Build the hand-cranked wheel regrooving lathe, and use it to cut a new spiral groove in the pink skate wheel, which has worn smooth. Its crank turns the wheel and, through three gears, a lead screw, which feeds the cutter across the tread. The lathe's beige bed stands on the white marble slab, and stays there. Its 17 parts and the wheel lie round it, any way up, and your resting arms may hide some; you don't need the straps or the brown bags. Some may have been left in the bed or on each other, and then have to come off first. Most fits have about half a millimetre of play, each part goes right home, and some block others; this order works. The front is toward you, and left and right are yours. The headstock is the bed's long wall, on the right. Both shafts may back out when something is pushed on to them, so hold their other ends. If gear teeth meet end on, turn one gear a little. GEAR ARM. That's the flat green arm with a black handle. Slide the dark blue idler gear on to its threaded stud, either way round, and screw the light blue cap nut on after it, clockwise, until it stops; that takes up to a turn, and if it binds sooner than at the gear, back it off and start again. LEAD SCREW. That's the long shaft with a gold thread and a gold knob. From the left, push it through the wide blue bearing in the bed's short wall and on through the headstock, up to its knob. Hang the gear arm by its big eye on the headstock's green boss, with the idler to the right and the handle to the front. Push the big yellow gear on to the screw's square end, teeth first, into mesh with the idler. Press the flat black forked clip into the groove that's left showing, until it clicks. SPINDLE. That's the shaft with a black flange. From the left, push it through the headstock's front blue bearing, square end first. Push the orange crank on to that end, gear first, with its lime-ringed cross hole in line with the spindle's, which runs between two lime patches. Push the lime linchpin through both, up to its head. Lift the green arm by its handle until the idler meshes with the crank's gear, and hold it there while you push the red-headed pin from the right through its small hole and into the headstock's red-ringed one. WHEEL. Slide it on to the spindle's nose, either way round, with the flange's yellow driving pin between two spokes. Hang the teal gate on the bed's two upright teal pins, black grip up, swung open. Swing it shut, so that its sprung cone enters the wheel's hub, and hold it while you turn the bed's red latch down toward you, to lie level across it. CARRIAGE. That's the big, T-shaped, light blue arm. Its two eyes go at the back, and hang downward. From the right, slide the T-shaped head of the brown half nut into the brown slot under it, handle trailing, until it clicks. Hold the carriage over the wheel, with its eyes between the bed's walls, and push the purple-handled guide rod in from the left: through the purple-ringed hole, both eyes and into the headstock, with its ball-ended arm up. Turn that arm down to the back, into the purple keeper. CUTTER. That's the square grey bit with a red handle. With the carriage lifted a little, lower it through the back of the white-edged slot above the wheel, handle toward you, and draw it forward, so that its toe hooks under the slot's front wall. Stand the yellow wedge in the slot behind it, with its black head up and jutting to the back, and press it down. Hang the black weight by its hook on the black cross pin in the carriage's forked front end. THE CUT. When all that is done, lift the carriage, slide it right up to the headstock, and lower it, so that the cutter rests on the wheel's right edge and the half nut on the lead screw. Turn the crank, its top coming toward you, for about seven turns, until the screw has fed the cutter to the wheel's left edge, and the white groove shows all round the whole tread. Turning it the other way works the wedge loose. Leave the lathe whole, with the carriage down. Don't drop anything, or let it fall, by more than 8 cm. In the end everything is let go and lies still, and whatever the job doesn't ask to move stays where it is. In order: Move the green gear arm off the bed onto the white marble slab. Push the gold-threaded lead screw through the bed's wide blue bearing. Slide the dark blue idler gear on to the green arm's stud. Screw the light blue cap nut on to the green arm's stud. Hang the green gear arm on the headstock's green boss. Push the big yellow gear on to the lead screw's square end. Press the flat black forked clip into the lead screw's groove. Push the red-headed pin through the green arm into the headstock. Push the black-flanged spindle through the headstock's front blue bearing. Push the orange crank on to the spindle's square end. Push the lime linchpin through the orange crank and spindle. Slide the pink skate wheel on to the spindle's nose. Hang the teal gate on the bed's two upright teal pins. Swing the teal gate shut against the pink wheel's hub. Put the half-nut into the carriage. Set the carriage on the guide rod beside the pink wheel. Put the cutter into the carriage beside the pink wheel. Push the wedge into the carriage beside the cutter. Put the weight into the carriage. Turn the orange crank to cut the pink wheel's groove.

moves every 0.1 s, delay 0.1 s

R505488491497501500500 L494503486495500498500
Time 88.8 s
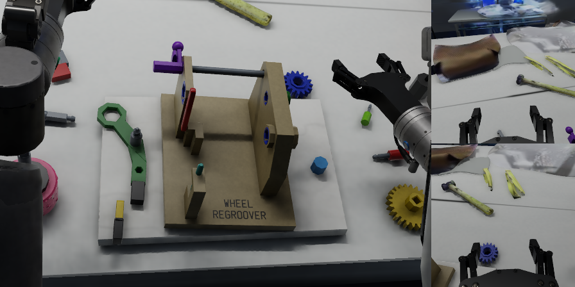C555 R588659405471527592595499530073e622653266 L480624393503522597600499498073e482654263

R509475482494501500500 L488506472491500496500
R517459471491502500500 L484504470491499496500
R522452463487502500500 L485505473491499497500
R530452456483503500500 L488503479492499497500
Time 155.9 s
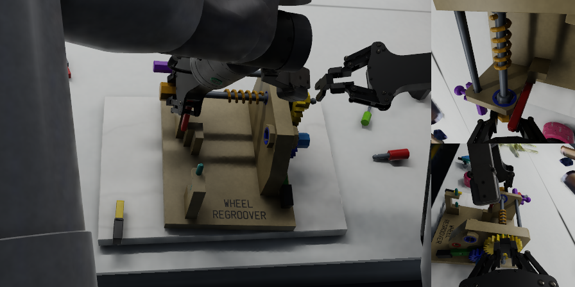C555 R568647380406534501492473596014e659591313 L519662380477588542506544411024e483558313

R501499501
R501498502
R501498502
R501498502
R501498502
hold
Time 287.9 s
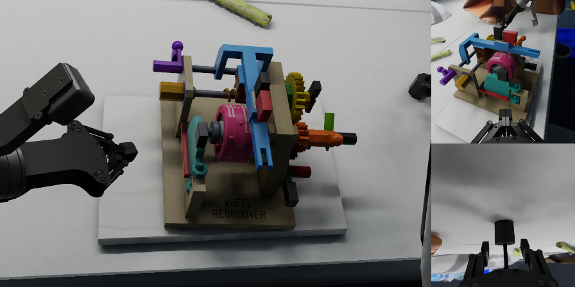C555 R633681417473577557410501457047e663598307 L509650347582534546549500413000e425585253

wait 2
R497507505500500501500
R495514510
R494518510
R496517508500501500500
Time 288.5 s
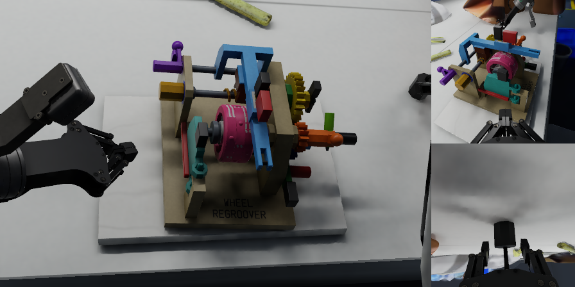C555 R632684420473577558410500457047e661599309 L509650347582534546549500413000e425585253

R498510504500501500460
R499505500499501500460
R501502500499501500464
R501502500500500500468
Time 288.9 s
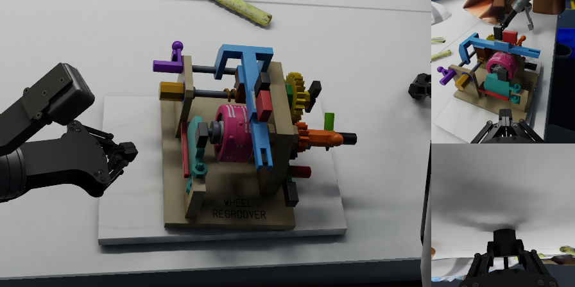C555 R631687422473577558409500458032e658601311 L509650347582534546549500413000e425585253

R501502499500500500468
R501502499500500500468
R501502499
hold
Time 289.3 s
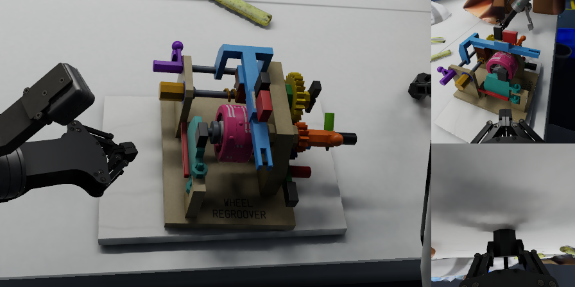C555 R631687422473577558409500458032e659601310 L509650347582534546549500413000e425585253

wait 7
R499491488
R498480477
R491466465500500500490
R483456459
R473457452501501500490
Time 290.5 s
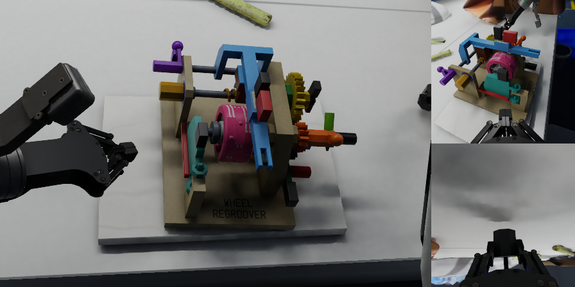C555 R630680410475579556409500459032e667596302 L509650347582534546549500413000e425585253

R469461449500504500490
R462468446498506499490
R461473446497509498490
R455479448496511497490
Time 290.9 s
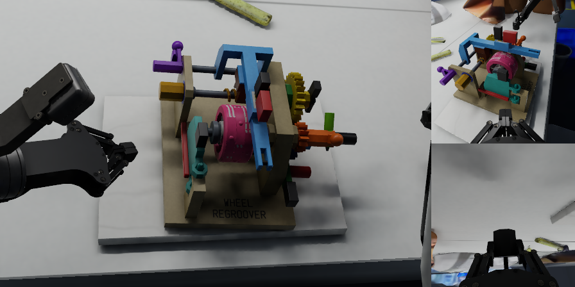C555 R620668388483581556405501469032e675590291 L509650347582534546549500413000e425585253

R452481450495513496490
R446483453495516495490
R444483457496518494490
R440487458497518495490
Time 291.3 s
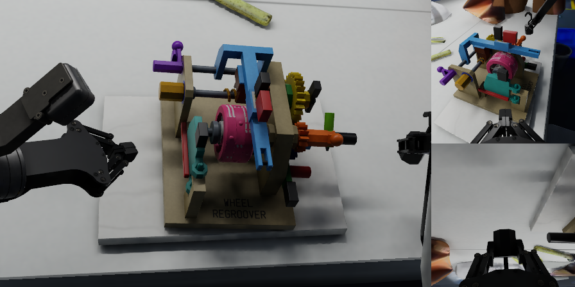C555 R603663368503587550401508493032e669590299 L509650347582534546549500413000e425585253

R438491459498516496490
R446490462501515493490e401397572
R446489461502514492490e386410558
R446491467508505494490e394441535
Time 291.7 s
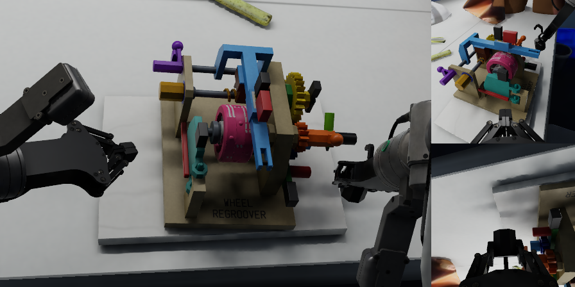C555 R579664349513591540401508512032e646577323 L509650347582534546549500413000e425585253

R441494474511495500490
R443499474512486506490
R443499478516480508490e435485498
R460495491513483506490e450477493
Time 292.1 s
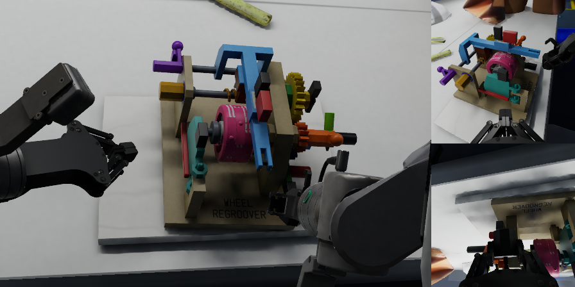C555 R556662338507584555400504506032e613564332 L509650347582534546549500413000e425585253

R472488507510488503490
R487489511506495502490
R494495505503498501490
R499498502
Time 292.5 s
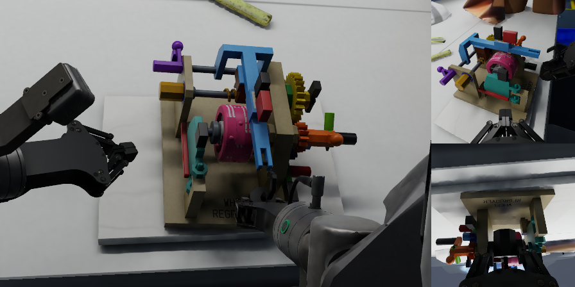C555 R546660338495577563400500492032e601558330 L509650347582534546549500413000e425585253

R498497502
R498497502
R498497502
R498498501
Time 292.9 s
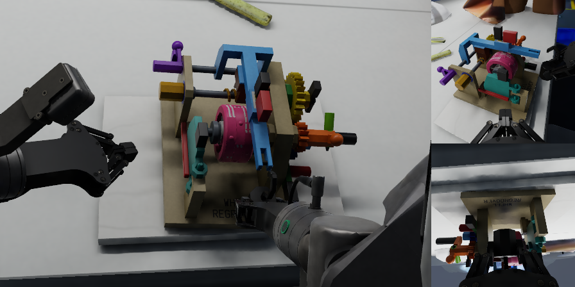C555 R546660339495577564400500492032e601558330 L509650347582534546549500413000e425585253

R499498501
hold
hold
hold
